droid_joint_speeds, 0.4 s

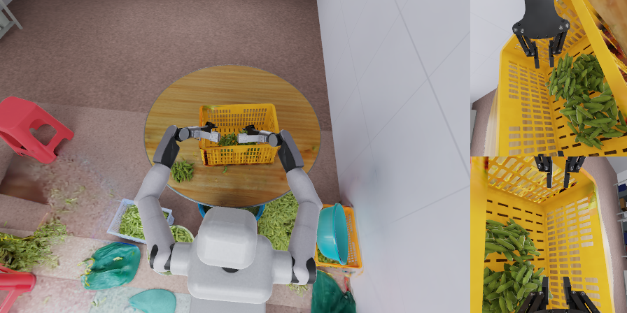R joints 70 18 -60 -47 -6 -5 44, 699 -9 218, 55 61 -57, 70 4 71, 18. L joints -64 31 51 -55 10 -10 -50, 692 151 221, 60 -54 -59, -69 3 -72, 18. Camera -107 -1 1309, 51 2 -86, 9 -100 2

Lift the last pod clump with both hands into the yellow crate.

[-0.07, 0.06, 0.12, -0.28, -0.08, 0.19, 0.09, 0.75, 0.03, 0.14, -0.04, -0.21, -0.07, 0.08, -0.10, 0.75]
